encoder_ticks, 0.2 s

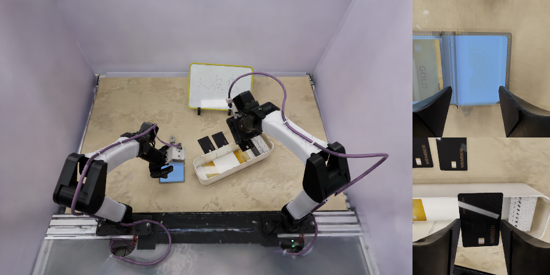R joints 29 93 74 -49 5 5, 307 -144 126, 36 11 -93, 40 -92 4, 53. L joints -18 85 43 -37 32 65, 217 166 33, -3 -56 -83, -100 -4 6, 63. Camera -159 13 957, 49 -1 -87, -1 -100 1
2383,3103,2894,1491,2099,2100,53,1840,3016,2537,1630,2412,2790,63

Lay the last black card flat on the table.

2356,3192,3038,1426,2075,2081,49,1840,3016,2537,1630,2412,2790,64
